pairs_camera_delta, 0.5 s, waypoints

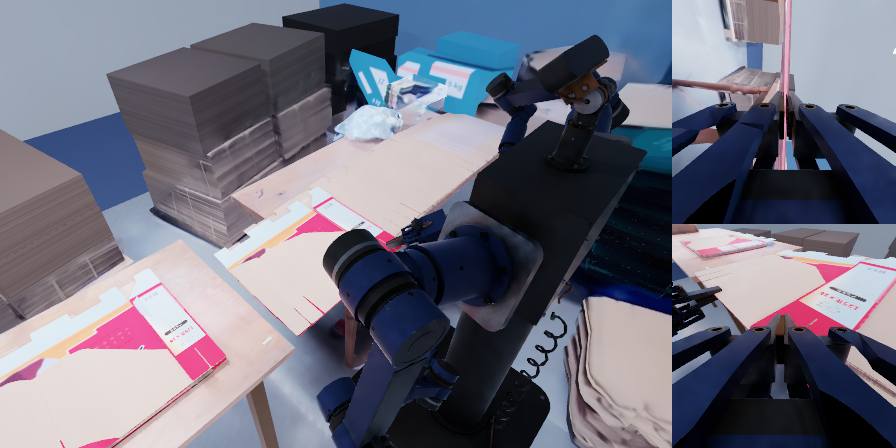R 171 62 1188, -87 39 32, -1 -65 76, 0. L 36 193 1101, -69 -47 55, -7 -71 -70, 2. Camera 887, 0 -76 -65

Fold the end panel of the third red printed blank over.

R: position x=+5 y=+0 z=-3 rotation rx=-0.4 ry=-0.2 rz=-0.4 | L: rotation rx=+0.1 ry=+0.0 rz=+0.0 grip=-2
